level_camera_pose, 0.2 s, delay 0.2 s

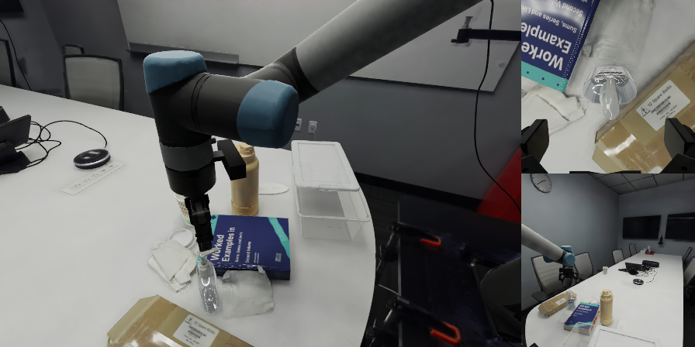R -106 358 337, 0 100 0, 35 0 -94, 85. Camera 597, 1 56 83, 100 -2 0
R473589334500600500535500406085

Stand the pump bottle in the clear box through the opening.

R473591333500600500534500406085
